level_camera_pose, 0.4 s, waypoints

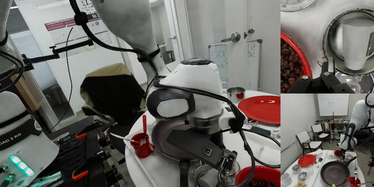R 114 418 317, 2 100 0, -61 1 79, 54. Camera 498, -10 35 93, 96 28 0
R528605329502600500439501579054

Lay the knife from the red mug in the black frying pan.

R514578338489599496450498586054
